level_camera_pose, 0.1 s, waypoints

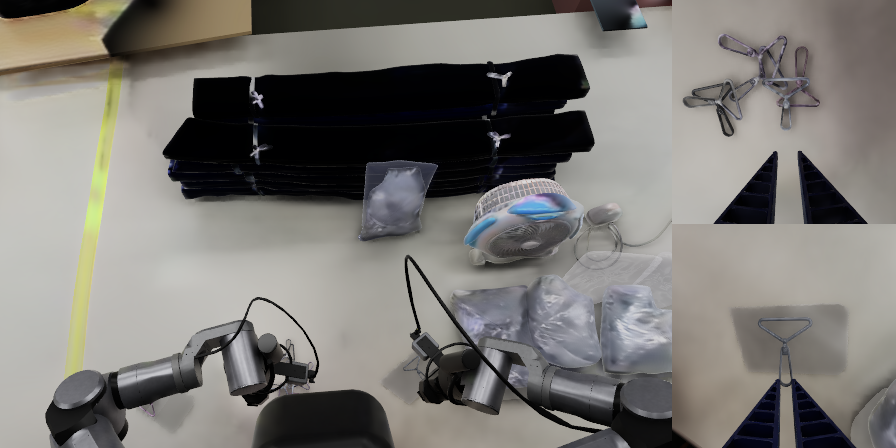R 191 1237 212, -27 95 16, 77 12 62, 13. L -181 1243 212, 5 100 0, -7 0 -100, 21. Camera 1299, -1 90 44, 100 1 0
R548809303473595516577512562013 L455811303505600500493500400021

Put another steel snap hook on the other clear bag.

R548813305473595516577512562000 L457815303505600500492500400022
